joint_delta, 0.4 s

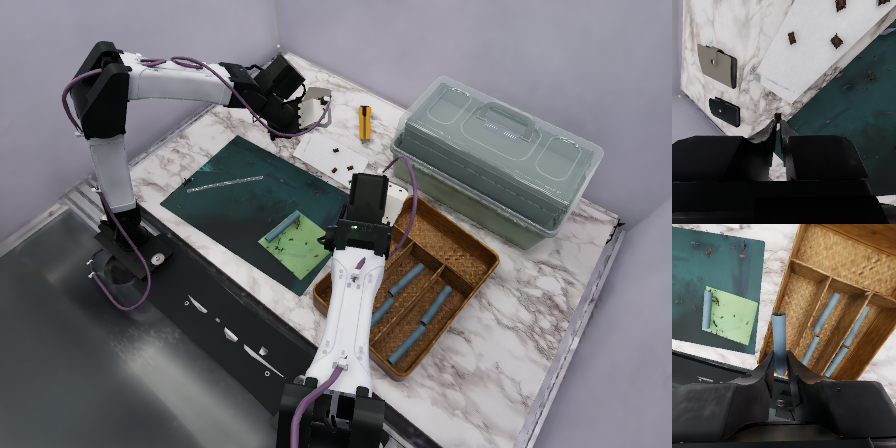R joints 28 69 54 -42 4 14, 247 -171 151, 50 21 -84, 25 -96 -9, 17. L joints -21 107 79 -28 -6 33, 434 184 105, 55 -9 -83, -68 -63 -38, 4. Camera -58 -349 831, 41 32 -85, 62 -79 0

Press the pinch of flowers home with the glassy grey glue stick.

R398595503730259327493 L454450560356431686496
